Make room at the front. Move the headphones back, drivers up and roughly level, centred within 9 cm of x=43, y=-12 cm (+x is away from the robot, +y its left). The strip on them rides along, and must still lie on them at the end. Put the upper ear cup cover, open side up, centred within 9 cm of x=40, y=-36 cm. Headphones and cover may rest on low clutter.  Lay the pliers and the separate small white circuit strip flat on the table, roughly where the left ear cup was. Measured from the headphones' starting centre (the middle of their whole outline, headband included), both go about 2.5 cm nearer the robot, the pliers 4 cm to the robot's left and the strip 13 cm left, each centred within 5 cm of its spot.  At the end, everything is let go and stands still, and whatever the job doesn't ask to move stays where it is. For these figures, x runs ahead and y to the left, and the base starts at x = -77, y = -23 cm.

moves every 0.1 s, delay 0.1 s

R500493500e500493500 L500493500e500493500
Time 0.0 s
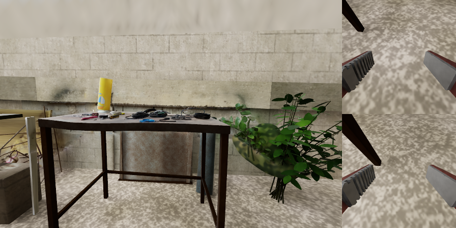C505 R599682387497569573600503501070e606640263 L398691372496566575600501504070e399642244 E500506

R497487499e500486500 L500485501e500486500
R497483499e500484500 L500481501e499484500
R497484500e499481500 L500482501e499481500
R497482500e499480500 L501481501e500480500
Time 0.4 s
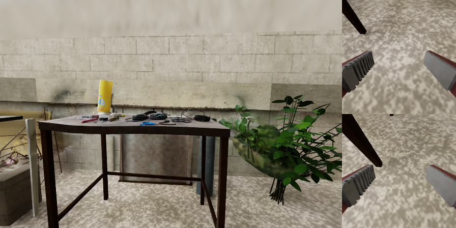C505 R599682387497569573600503501070e606641263 L398690372496566575600501505070e399643244 E500506

R496483499e499482500 L501481501e500482500
R496483499e499483500 L500482501e500482500
R497483500e500482500 L500482501e500482500
R497483500e500482500 L500481501e499482500
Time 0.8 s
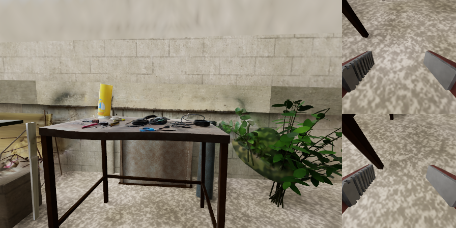C505 R599682387497569573600503501070e606641263 L398691372496566575600500505070e399643244 E500506

R497482499e500483500 L500481501e499482500
R497483499e499483500 L501481501e500483500
R497483499e499482500 L501481501e500482500
R497483499e500482500 L500482501e500482500
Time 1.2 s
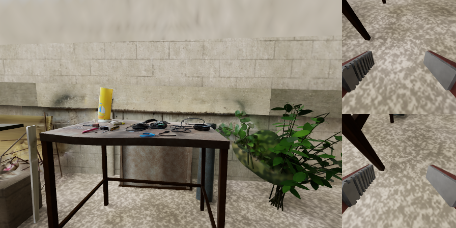C505 R599682387498569573600503501070e606641263 L398691372496566575600501505070e399643244 E500506

R497483499e500482500 L500482501e499482500
R496483500e499483500 L500481501e499482500
R496483500e499483501 L500481501e500483500
R497483499e500483500 L500482501e500482500
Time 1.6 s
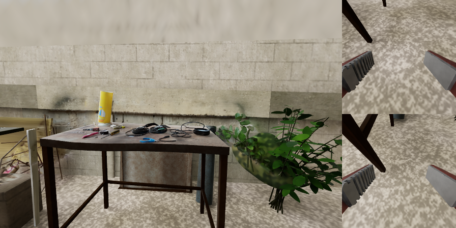C505 R599682387498569573600503501070e606641263 L398691372496566575600500505070e399643244 E500506

R497483499e500482500 L500482501e500482500
R497483500e500482500 L500481501e499482500
R497483500e499482500 L501481501e499482500
R497483499e499482500 L501481501e500482500
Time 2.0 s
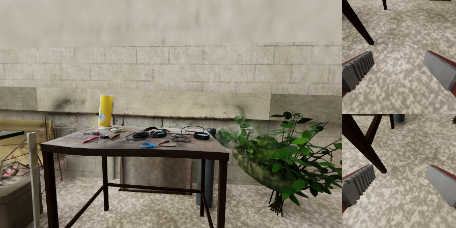C505 R599682387498569573600503501070e606641263 L398691372496566575600500505070e399643244 E500506

R497483499e500483500 L500481501e500482500
R497483499e500483500 L500482501e499483500
R496483500e499483500 L500482501e499482500
R497484500e500482500 L500481501e500482500
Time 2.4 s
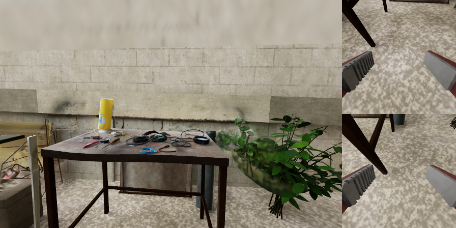C505 R599682387498569573600503501070e606641263 L398691372496566575600500505070e399643244 E500506

R497483499e500482500 L500481501e500482500
R497483499e499482500 L501482501e500482500
R497483499e499482500 L501481501e500482500
R496483499e500483500 L500481501e499482500
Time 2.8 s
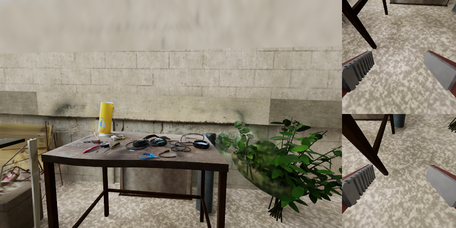C505 R599682387498569573600503501070e606641263 L398691372496566575600500505070e399643244 E500506

R496483500e500483500 L500482501e499483500
R497483500e500482501 L500482501e500482500
R497483499e499482500 L500481501e500482500
R497483499e499483500 L500481501e500482500
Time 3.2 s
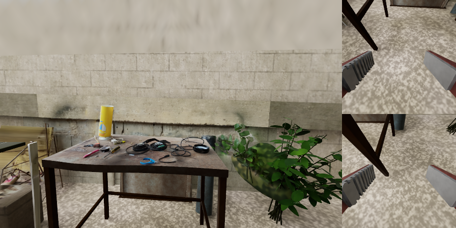C505 R599682387498569573600503501070e606641263 L398691372496566575600500505070e399643244 E500506

R497483499e500483500 L500482501e500482500
R497483500e500482500 L500482501e499482500
R497483500e500482500 L501481501e499482500
R496483499e499483500 L501481501e500482500
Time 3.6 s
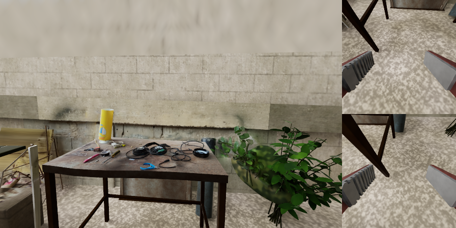C505 R599682387498569573600503501070e606641263 L398691372496566575600501505070e399643244 E500506

R496483499e499483500 L500482500e500483500
R497483499e500482500 L500482501e500482500
R497483499e500482500 L500481501e500482500
R497483500e499482500 L500481501e499482500
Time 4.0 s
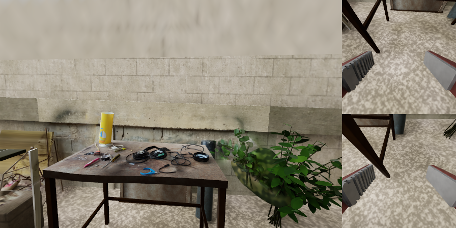C505 R599682387498569573600503501070e606641263 L398691372496566575600501505070e399643244 E500506

R497483500e499483500 L501482501e499482500
R497483499e500483500 L500481501e500482500
R496483499e500483500 L500481501e500482500
R496483500e499482500 L500482501e499482500
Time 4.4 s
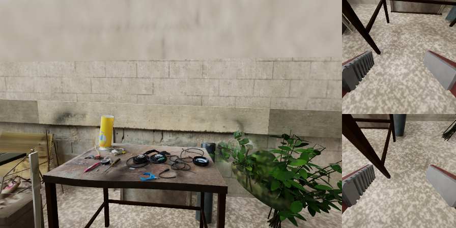C505 R599682387498569573600503501070e606641263 L398691372496566575600501505070e399643244 E500506

R497483500e499482500 L500482501e499482500
R497483499e500483500 L501481501e500482500
R497483499e500483500 L501481501e500483500
R497483499e500482500 L500482501e500482500
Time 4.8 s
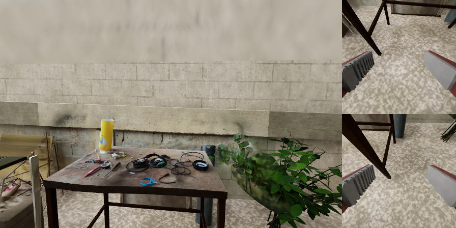C505 R599682387498569573600503501070e606641263 L398691372496566575600501505070e399643244 E500506

R497483500e499482500 L500482501e499482500
R497483500e499482501 L500481501e499482500
R496483499e500483500 L500481501e500482500
R496483499e500483500 L500481501e500482500
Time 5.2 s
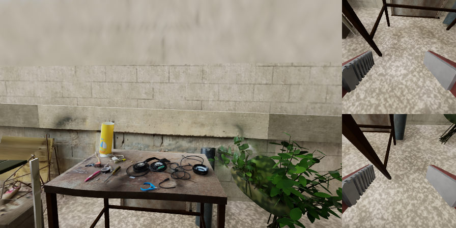C505 R599682387498569573600503501070e606641263 L398691372496566575600500505070e399643244 E500506

R497483499e499482500 L500482501e500482500
R497483500e499482500 L501482501e500482500
R497483500e500483501 L501481501e499483500
R497483499e500483500 L500481501e499483500
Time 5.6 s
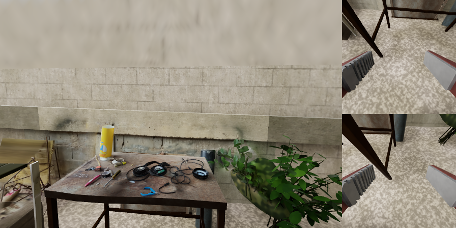C505 R599682387498569573600503501070e606641263 L398691372496566575600500505070e399643244 E500506

R497489499e500488500 L500488501e500488500
R497496499e499495500 L501495501e500495500
R497499500e499498500 Le500498500
R496500500e500498500 Le500498500
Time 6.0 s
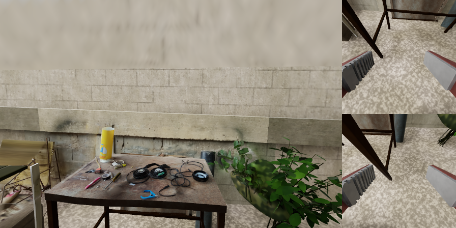C505 R599682387497569573600503501070e606641263 L398690372496566575600501505070e399643244 E498509

R496500499e500498500 Le499498500
R497500499e499498499 Le499498500
R497500499
R498500500
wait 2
E400710
E400710
E447663
E489593
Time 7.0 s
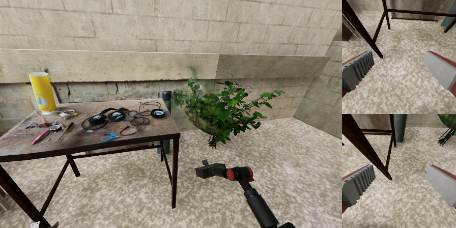C535 R549677406475569568595503532070e595636290 L363686328473566570593501536070e404639207 E482532

E499525
hold
hold
R500493499e500493500 L500492500e500492500
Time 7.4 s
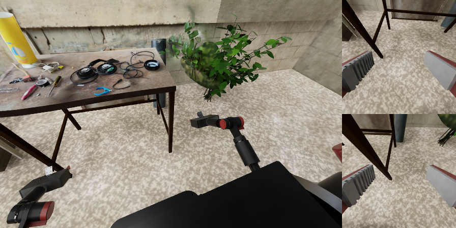C547 R546675406474569568594503534070e594634291 L361684325472566570593501537070e405636205 E480548

R500486500e500486500 L500485499e500485499
R500482500e500482500 L500482500e500482500
R500482500e500482500 L500482500e500482500
R500482500e500482500 L500482500e500482500
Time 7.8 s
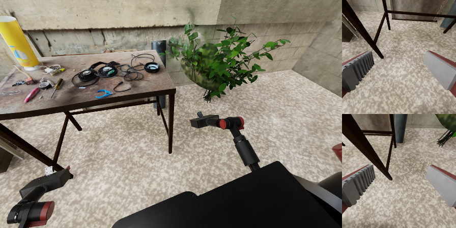C547 R546676405474569567594503534070e594634291 L361684325472566570593501537070e404636205 E480548

R500482500e500482500 L500483500e500482500
R500482500e500483500 L500483500e500483500
R499482500e500483500 L500482500e500483500
R500482500e500482500 L500482500e500482500
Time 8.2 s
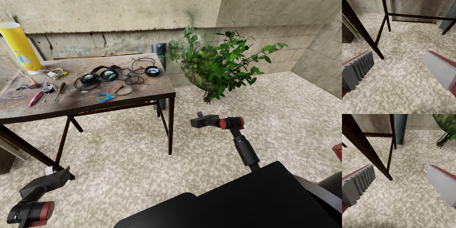C547 R546675405474569567594503534070e594634291 L361684325472566570593501537070e404636205 E480548

R500482500e500482500 L500482500e500482500
R500483500e500482500 L500482500e500482500
R500483500e500482500 L500482500e500482500
R500482500e499482500 L500483500e500482500
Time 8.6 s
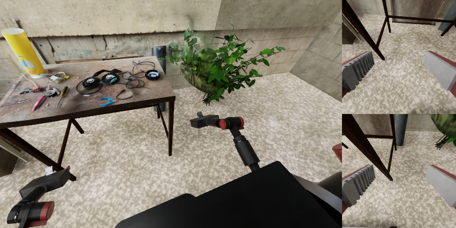C547 R546676405474569567594503534070e594634290 L361684325472566570593501537070e404636205 E480548

R500482500e499483500 L500482500e500483500
R500482500e500483501 L500482500e500483500
R500482500e500482501 L500483500e500482500
R500482500e500482500 L500482500e500482500
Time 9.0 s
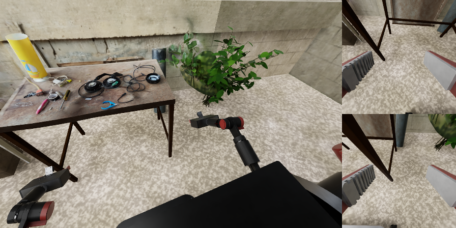C547 R546675405474569567594503534070e594634290 L361684325472566570593501537070e404636205 E480548

R500482500e500482500 L500482500e500482500
R500482500e500482500 L500482500e500482500
R500482500e500482500 L500482500e500482500
R500483500e500483500 L500483500e500483500
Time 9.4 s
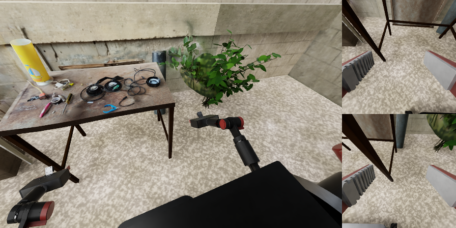C547 R546675405474569567594503534070e594634290 L361684325472566570593501537070e404636205 E480548

R499482500e500483500 L500483500e500483500
R500482500e500482500 L500482500e500482500
R500482501e500482500 L500482500e500482500
R500483500e500482500 L500482500e500482500
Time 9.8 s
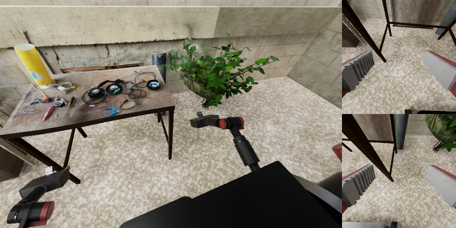C547 R546675405474569567594503534070e594634290 L361684325472566570593501537070e404636205 E480548

R500483500e500482500 L500482500e500482500
R500482500e500482500 L500482500e500482500
R500482500e500483500 L500483500e500483500
R500482500e500483500 L500483500e500483500
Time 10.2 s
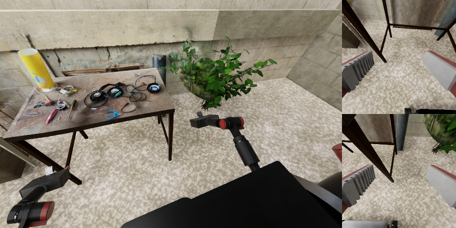C547 R546675405474569567594503534070e594634291 L361684325472566570593501537070e404636205 E480548

R500482500e500482500 L500482500e500482500
R500482500e500482500 L500482500e500482500
R500487500e500486500 L500487500e500486500
R500494500e500493500 L500493500e500493500
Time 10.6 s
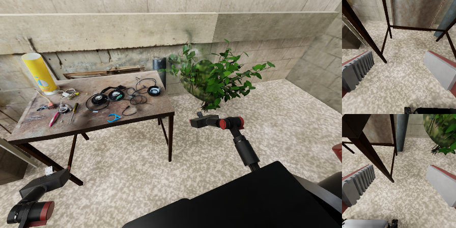C547 R546675405473569567594503534070e594635291 L361684325472566570593501537070e404637205 E480548

Re500496500 Le500496500
Re500496499 Le500496500
Re499496499 Le500496500
Re500496499 Le500496500
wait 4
R501494498
R502488495
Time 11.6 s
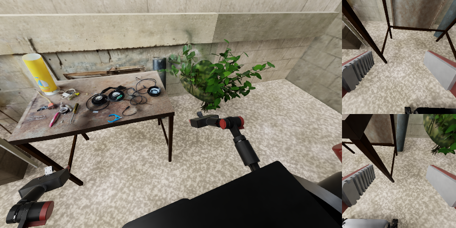C547 R546674405473569567594503534070e594634290 L361683325471566570593501537070e404636205 E480548

R501476489
R500465483
R493464474496502499500
R486465468492504498500
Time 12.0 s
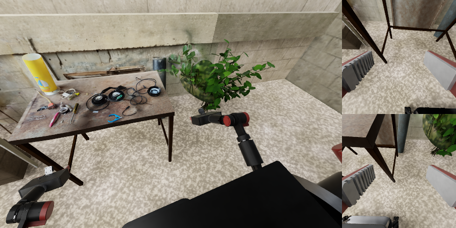C547 R546663399474570567594503533070e593634290 L361683325471566570593501537070e404636205 E480548

R478470464490505497500
R474475463489507496500
R472477463488507496500
R471476463488506497500
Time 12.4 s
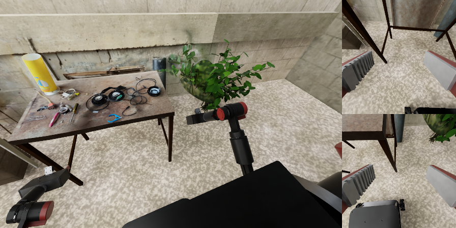C547 R537651383484581556597503524070e579633294 L361683325471566570593501537070e404636205 E480548

R470476463489506497500
R470476463489506497500
R473478466490505498500
R475480469491505498500
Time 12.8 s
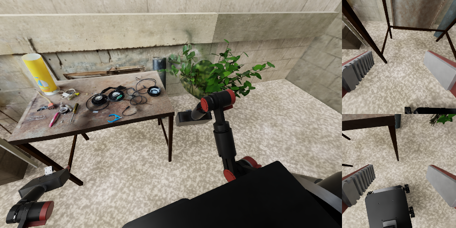C547 R525641367492590542599502514070e561626300 L361683325471566570593501537070e404636205 E480548

R483487479493503498500
R489491487496501499500
R496495495
R499498499
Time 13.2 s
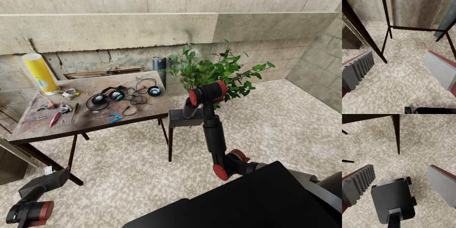C547 R518636359496594535600501510070e551620302 L361683325471566570593501537070e404636205 E480548

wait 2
B505500504
B510500508
B515500510
B517500512
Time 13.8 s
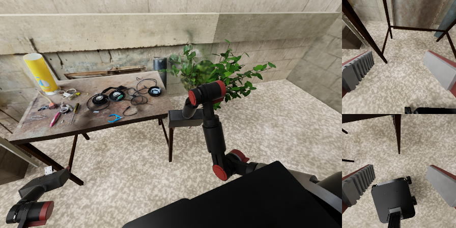C547 R518636358496594534600501510070e551620302 L361683325471566570593501537070e404636205 E480548

B518500512
B518500512
B518500512
B518500512
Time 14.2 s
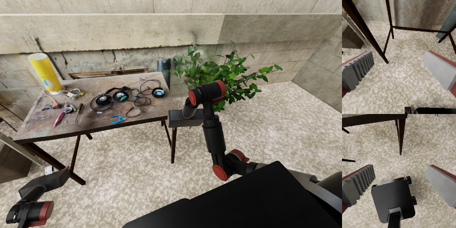C547 R518636358496594534600501510070e551620302 L361683325471566570593501537070e404636205 E480548

B518500513
B518500513
B519500513
B519500513
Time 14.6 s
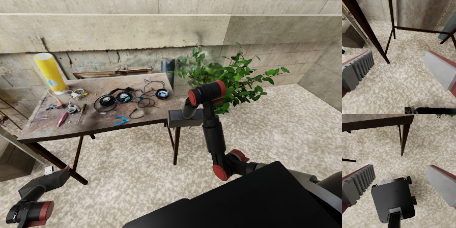C547 R518636358496594534600501510070e551620302 L361683325471566570593501537070e404636205 E480548

B519500512
B519500512
B518500512
B518500513
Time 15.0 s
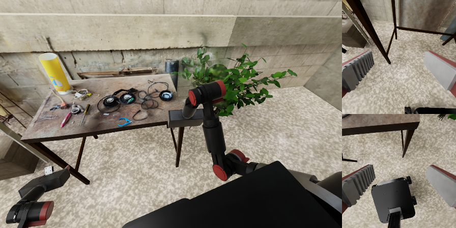C547 R518636358496594534600501510070e551620302 L361683325471566570593501537070e404636204 E480548

B518501513
B518501513
B519501513
B519501513
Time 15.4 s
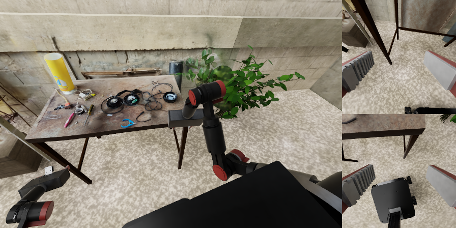C547 R518636358496594534600501510070e551620302 L361683325471566570593501537070e404636205 E480548

B519500512
B518500512
B518500512
B518500513
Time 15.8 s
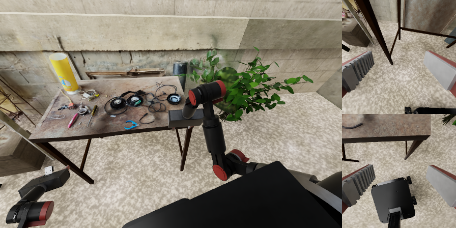C547 R518636358496594534600501510070e551620302 L361683325471566570593501537070e404636205 E480548

B518501513
B519501513
B519501513
B519500513
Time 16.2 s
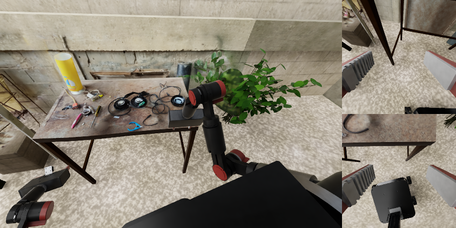C547 R518636358496594534600501510070e551620302 L361683325471566570593501537070e404636205 E480548

B519500512
B518500512
B518501512
B518501513
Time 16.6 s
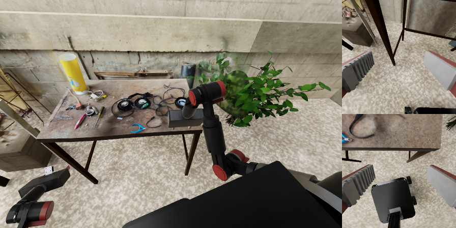C547 R518636358496594534600501510070e551620302 L361683325471566570593501537070e404636205 E480548

B518501513
B519500513
B519500513
B519500513
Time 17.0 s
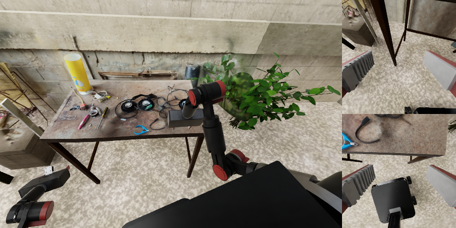C547 R518636358496594534600501510070e551620302 L361683325471566570593501537070e404636205 E480548

B519500512
B518501512
B518501512
B518501513
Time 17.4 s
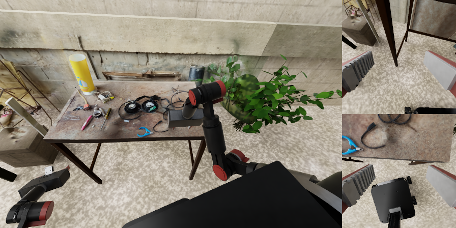C547 R518636358496594534600501510070e551620302 L361683325471566570593501537070e404636205 E480548

B518500513
B519500513
B519500513
B519500513
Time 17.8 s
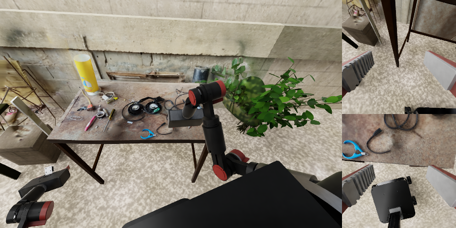C547 R518636358496594534600501510070e551620302 L361683325471566570593501537070e404636205 E480548

B519500513
B518501513
B518501512
B518501512
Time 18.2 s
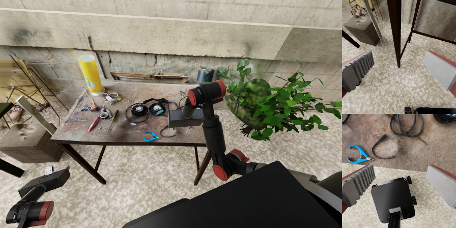C547 R518636358496594534600501510070e551620302 L361683325471566570593501537070e404636205 E480548

B519500513
B519500513
B519500513
B519500512
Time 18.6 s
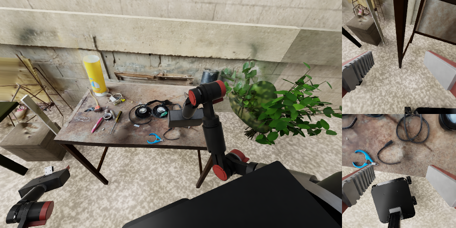C547 R518636358496594534600501510070e551620302 L361683325471566570593501537070e404636205 E480548

B518500512
B518500513
B518501513
B519501513
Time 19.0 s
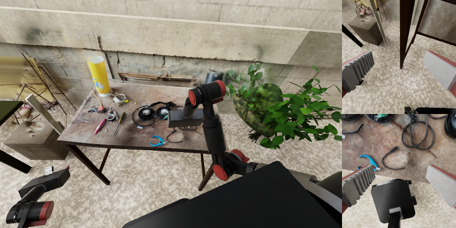C547 R518636358496594534600501510070e551620302 L361683325471566570593501537070e404636205 E480548

B519501512
B519500512
B519500513
B518500513
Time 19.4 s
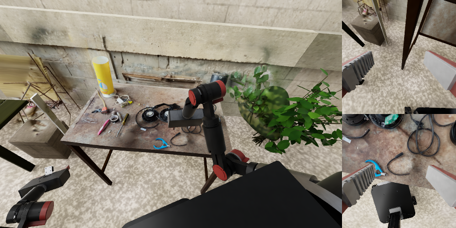C547 R518636358496594534600501510070e551620302 L361683325471566570593501537070e404636204 E480548

B518500513
B518500512
B519500512
B519500513
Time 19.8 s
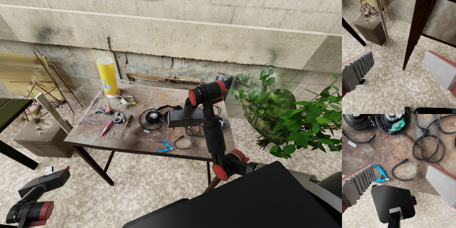C547 R518636358496594534600501510070e551620302 L361683325471566570593501537070e404636205 E480548

B519501513
B519501513
B519501513
B519500512
